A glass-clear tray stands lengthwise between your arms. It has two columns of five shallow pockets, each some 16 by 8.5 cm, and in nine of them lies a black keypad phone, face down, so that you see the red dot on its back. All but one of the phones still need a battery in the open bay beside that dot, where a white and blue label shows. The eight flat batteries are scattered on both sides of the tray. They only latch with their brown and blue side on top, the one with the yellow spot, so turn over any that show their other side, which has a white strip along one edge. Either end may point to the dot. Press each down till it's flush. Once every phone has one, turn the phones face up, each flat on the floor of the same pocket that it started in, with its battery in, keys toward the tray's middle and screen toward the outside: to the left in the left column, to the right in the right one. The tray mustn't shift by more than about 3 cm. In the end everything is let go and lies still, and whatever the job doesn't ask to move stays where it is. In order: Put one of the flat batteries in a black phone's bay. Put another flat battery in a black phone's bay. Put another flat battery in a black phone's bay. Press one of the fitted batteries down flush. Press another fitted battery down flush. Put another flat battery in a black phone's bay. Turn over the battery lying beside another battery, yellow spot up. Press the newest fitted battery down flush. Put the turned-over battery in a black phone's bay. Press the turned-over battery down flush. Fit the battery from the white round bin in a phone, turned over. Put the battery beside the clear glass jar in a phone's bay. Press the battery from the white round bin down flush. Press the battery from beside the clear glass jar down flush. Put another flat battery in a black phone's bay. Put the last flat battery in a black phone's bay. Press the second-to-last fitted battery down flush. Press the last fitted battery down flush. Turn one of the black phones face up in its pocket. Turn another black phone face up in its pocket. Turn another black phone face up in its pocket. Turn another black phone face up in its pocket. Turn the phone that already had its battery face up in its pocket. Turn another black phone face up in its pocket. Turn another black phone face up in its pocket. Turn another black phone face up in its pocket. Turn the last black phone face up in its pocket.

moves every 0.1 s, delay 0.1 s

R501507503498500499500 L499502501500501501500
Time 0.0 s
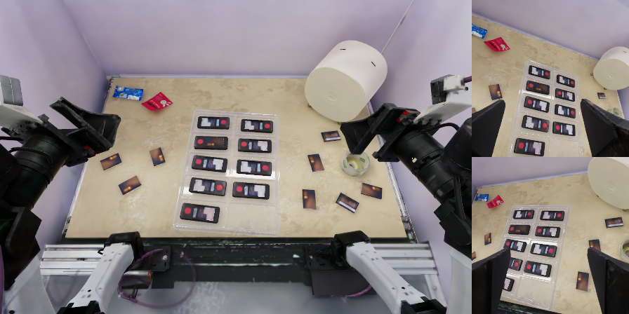C561 R569604328477527594594530514088 L439598325511520597589454499087

R502513506496499498500 L498504502499502501500
R504533514490498496500 L496510505498504503500
R505550521485497493500 L497515506497509505500
R504570529480494490500 L494535515492521511500
R504579533477493489500 L488553523489530516500
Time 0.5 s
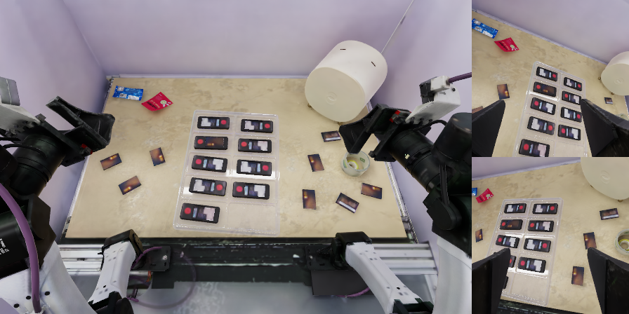C561 R571616333480540590596528509088 L434602327506524597590457505087

R506583535477493488483 L484568530485537519483
R509579536479493488483 L482574532485541520483
R509575536481493488487 L480573530487540523487
R510573537483493488500 L477570527490538525500
R511574538484493487500 L476570525491537525500
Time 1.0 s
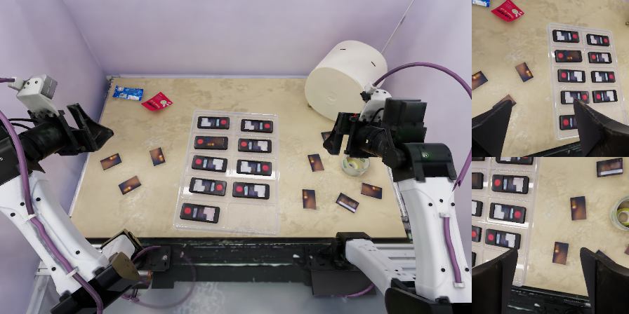C561 R573652345481573565598519507071 L421632341532552579594472480070

R512575538484494487500 L475569524491537525500
R513575538485494487500 L472571524491535525500
R514576538485495486500 L469574524489534525500
R514573535486495487500 L467575524489533525500
R513568531488495488500 L466574524489533525500
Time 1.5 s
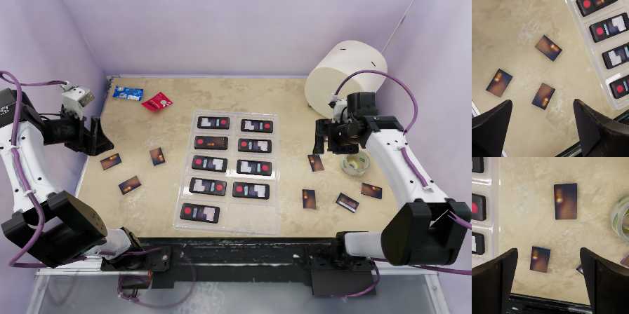C561 R577684358488591540599509508071 L410662352545573551583487446070

R509553524493495490500 L463571527490532525500
R506539520497496492500 L461568530491532526500
R504523515501497495500 L461560530493530524500
R502516510503497496500 L463556528494528522500
R502511506502498497500 L471543521496521517500
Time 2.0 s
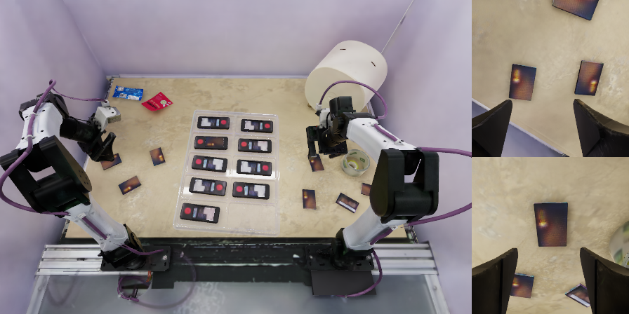C561 R579701364493595531599504511071 L398692361539590521561492421070

R501510502502498497500 L478533516498516514500
R501507500 L486519510500511509500
R501506498 L492510508502507506500
R501504498 L497506504502505503500
R500504498 L500505502501503501500
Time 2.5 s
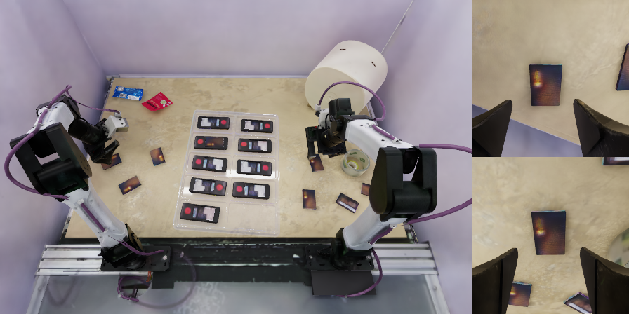C561 R580702365493594533599503511071 L392702366529594516552498414070

R500504498 L503505498
R500504497 L504503496498502499500
R500503497 L505503495497502498500
R501502498 L505503495497502498500
L506503494497502498500
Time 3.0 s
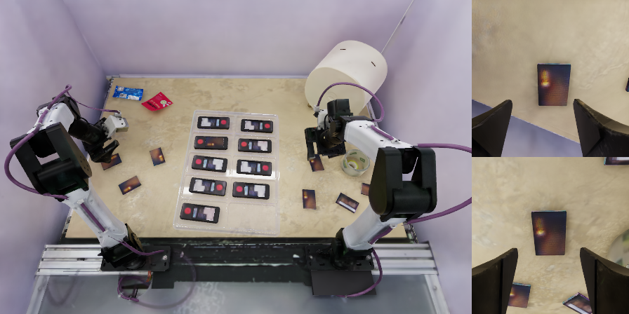C561 R580703364495595532599501512071 L391703367528594517551500414070

L505502495498502498500
L505500496
L504500496
L504500496
L503500497
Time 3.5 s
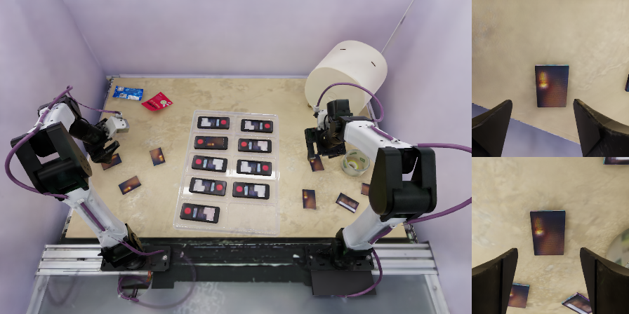C561 R580703364495595532599501513071 L391703366529594516550499413070

L502500498
hold
hold
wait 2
R499506501 L501505498
R499511502499499501500 L502511496
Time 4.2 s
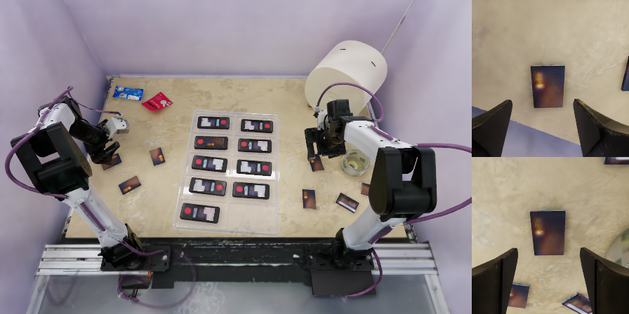C561 R580703364495594532599501513071 L392704365530594514550497413070

R499518502 L501517496
R499521502 L498518501
R499519502 L495511507504500502500
R499514504 L495505509505500502500
R499508505 L495501510504500502500
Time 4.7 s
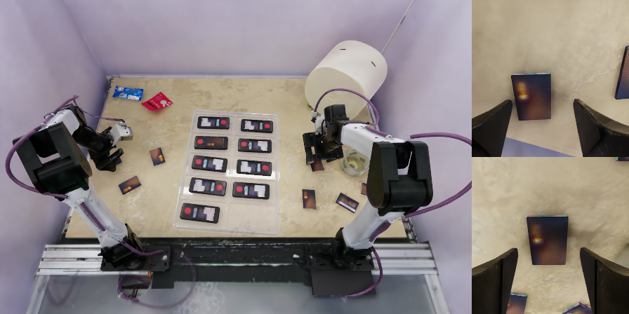C561 R580710363495595530599501513071 L394710362531594512549495413070

R499505505 L495501507503500501500
R499502504 L496500506
R499502503 L496500506
R499501502 L497500506
L498500505
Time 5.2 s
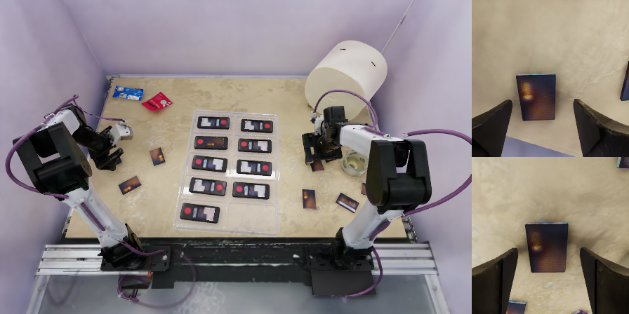C561 R580711364495595531599501513071 L393710363531594513549496413070

L498500504
L499499503
L499498502
L499498502
L499498501
L499498501
L499498502
L499498502
L499498502
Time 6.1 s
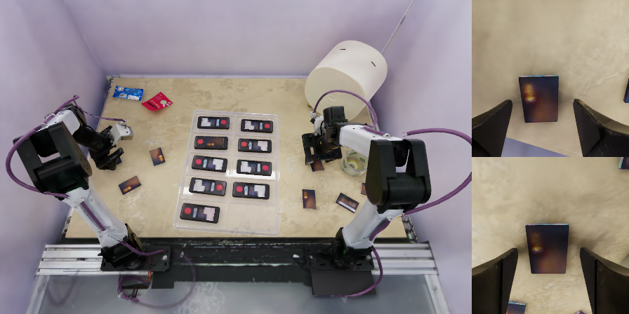C561 R580712364495595531599501514071 L393710364531594514549497413070

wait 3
L500503500
L500506500
R499501500501500500490 L500507500
R499501501501500500490 L501509498
R500503500500500500480 L501508497
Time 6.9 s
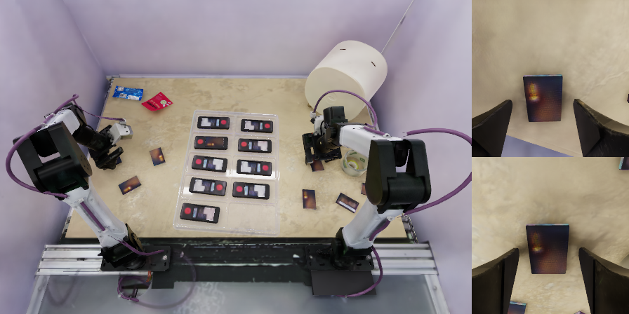C561 R580712365494595532599501514061 L393710365530594515549498413070

R501504499500500499487 L502507496
R501505498499500499473 L503506495
R501506497499500499481 L503506495
R501496497499500499487 L503506494
R501487497499500499488 L503506494
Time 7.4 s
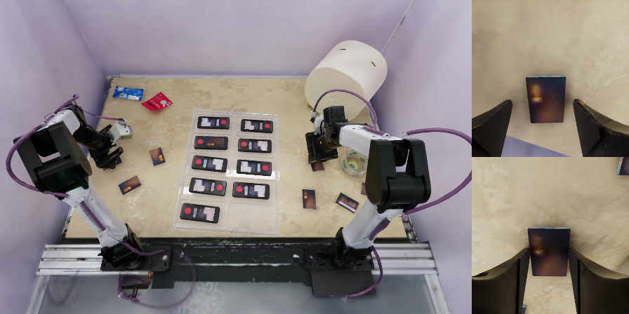C561 R580711365494595532599501514043 L392711365530594516549499413069

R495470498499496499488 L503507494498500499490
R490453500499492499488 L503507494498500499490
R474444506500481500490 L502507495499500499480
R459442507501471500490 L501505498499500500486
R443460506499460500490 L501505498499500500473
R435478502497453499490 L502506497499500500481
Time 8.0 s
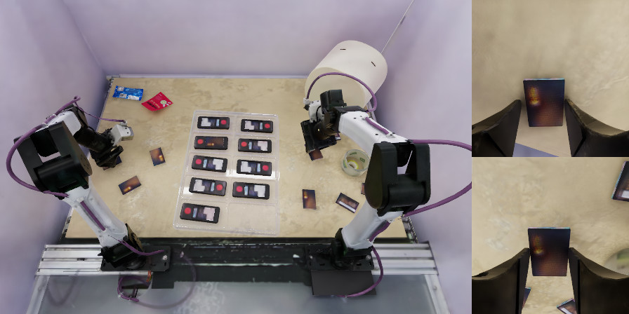C561 R566693373485593534591500542035 L393712365530594516549499413043

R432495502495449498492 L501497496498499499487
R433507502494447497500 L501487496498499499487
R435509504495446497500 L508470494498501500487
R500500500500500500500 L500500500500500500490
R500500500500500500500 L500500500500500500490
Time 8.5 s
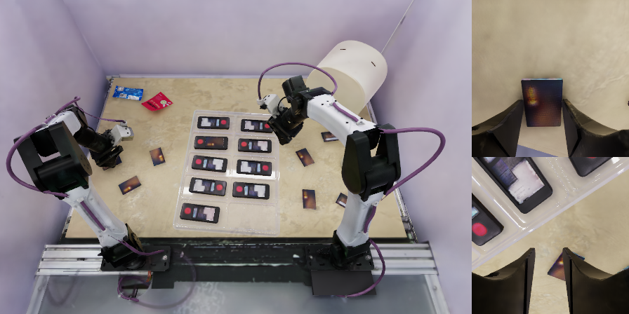C561 R542695378471594520557500582031 L394712363532594513549495413043

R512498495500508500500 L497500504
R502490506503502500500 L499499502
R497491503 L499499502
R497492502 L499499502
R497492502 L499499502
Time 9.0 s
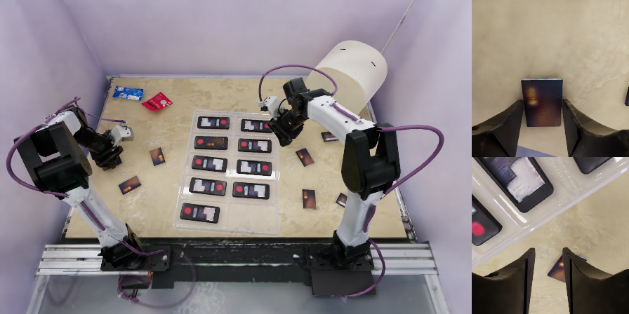C561 R547697377473594520563502578031 L394712363531594513549496413043

R503491501502504499500 L499492502
R509490499502508499500 L499484502
R527490495501519499500 L505471500501501501490
R543489491501529499500 L511458499502503501490
R556495486501536499500 L528449493502506501490
R563501487501541499500 L544442489503510502490
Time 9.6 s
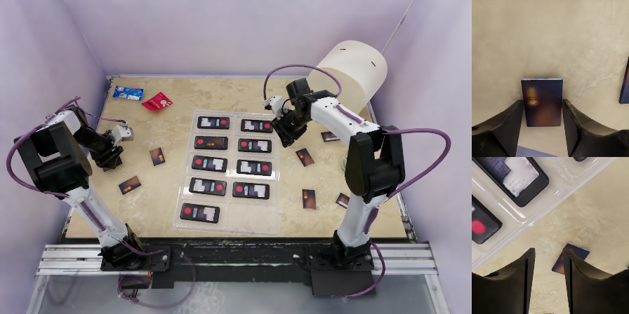C561 R554695374476594524576502565031 L396709362532594511547494412043

R551509490501534499540 L563450483504513502490
R536514493501527499540 L575466473501515501490
R520515497501517499529 L579483466498514500490
R511514499502510499500 L577490467498513500490
R507509501502506499500 L575492470499512500490
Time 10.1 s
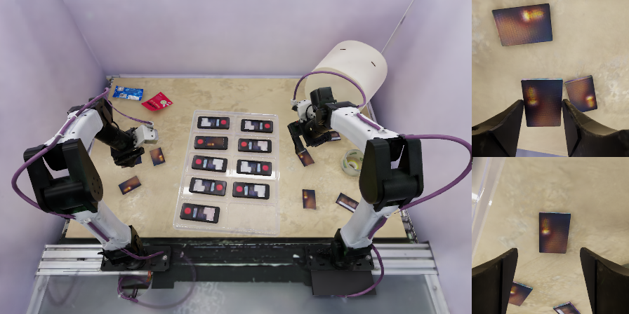C561 R567700371485594529591502540071 L424698354534594505524497403043

R506507500502505499500 L573491474501511501490
R506505499501504499500 L572491478503510501490
R506505497500504499500 L572493479503510501490
R506504496499503499500 L571496479503509501490
R506504496499503499500 L571497480504509502490
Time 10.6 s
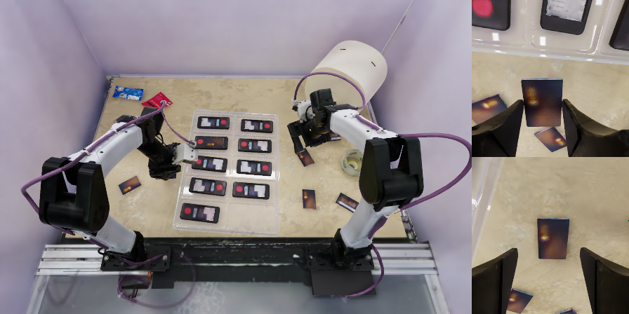C561 R567701372485594532592501539071 L459698341534594494496495400043

R506504495499503499500 L564500483504507502490
R505504495499503499500 L557502486504505502490
R505502497 L540506493504501502490
R504499500 L526511499503498502490
R503497502 L512512506503496502490
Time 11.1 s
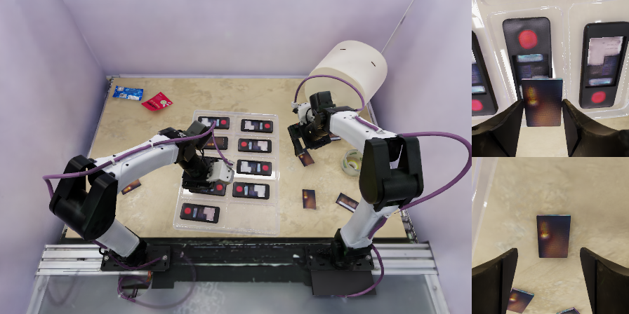C561 R568702371487594530593501537071 L479701333533594491483496402043

R501497501 L504512508503495502490
R500498501 L499510507503495502490
R499498501 L498507506503496502490
R499498501 L498503506503497501490
L498500506503497501490
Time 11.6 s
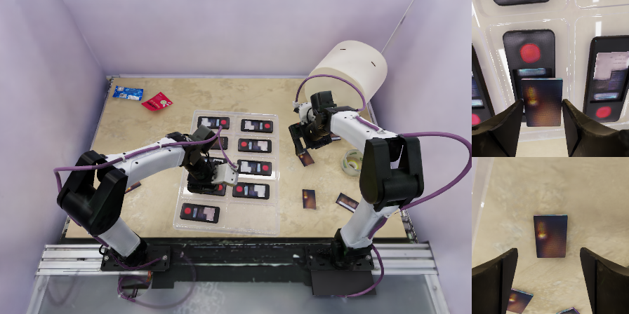C561 R568702371487594531593501537071 L479705334533594492485497401043

L498500505503497502490
L497499504502497502490
L497499504502497502490
L497499503502497502490
L498499503
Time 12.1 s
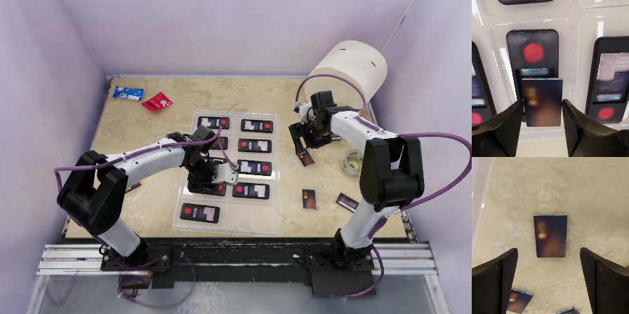C561 R568702371487594531593501537071 L479705335532594493486498401043

L499499502
hold
hold
L501498500
hold
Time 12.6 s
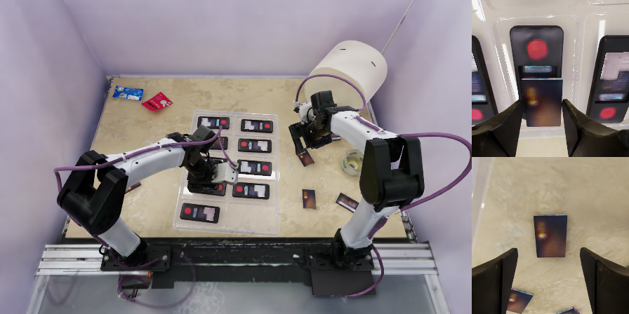C561 R568702371487594531593501537071 L479705335531595495488498401043

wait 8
R501506499 L504500502
R502512498499499500500 L506501504
R503519498 L507502504500501499490
R503526497 L507503505
R503527497 L506503506
R503526498 L506502506
R503523498497499499500 L506503505
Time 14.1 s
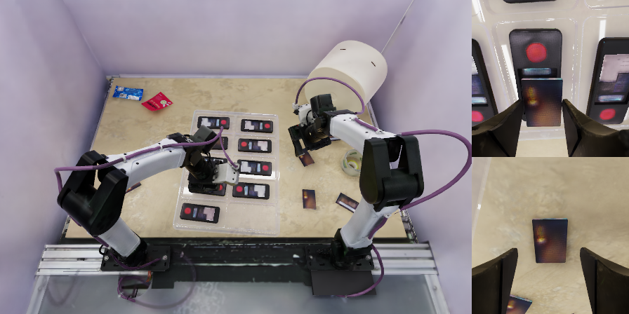C561 R568706371487594533593500537071 L479705335532595495487499401043

R503520497497499499500 L505503505
R503517496497499499500 L505502505
R503516495497499499500 L504500504
R503515495496499499500 L503498503
R503515495496499499500 L502498501
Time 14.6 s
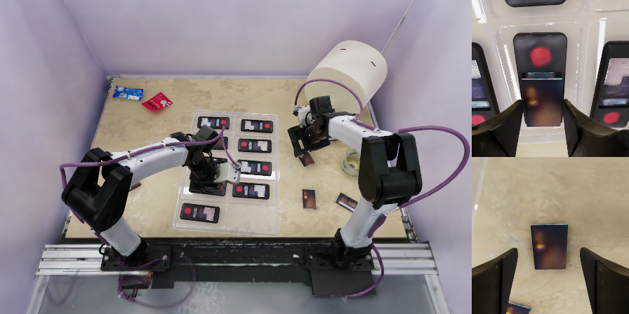C561 R568707372487593533593500537071 L480706336532595495487499401043

R503515494496499499500 L501502499
R503514495496499499500 L500506499
R503513495497499499490 L500507499
R503510496498499499490 L499509498
R502506498499500500480 L498508496
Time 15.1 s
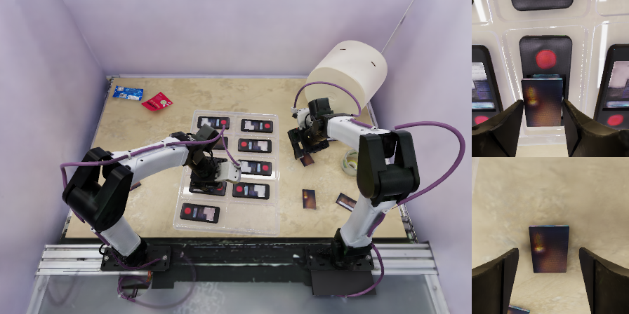C561 R569711371487595530593501537061 L481706337532595496487500401043

R501503500500500500487 L498506495
R500502501501500500473 L497506494
R500503501500500500481 L496506494
R499493500500500500486 L496506493
R499484500500500500488 L496506493
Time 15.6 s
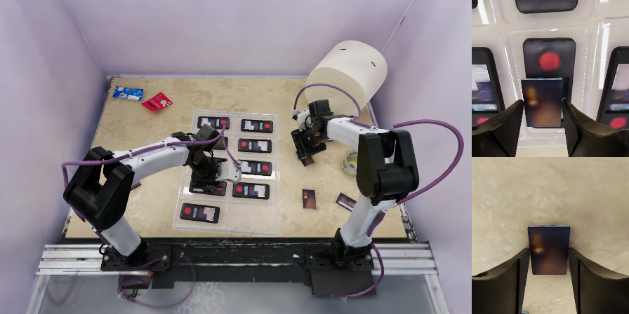C561 R569711371487595530593501537043 L482706338533594496487501401043

R494466501500496500488 L496506493
R488449502500492500488 L496505494
R471439508501480500490 L497504496498500501514
R456437509502470501490 L498503498499500500510
R437454506500457501490 L498496499499500500509
R426474501498449501490 L497490499
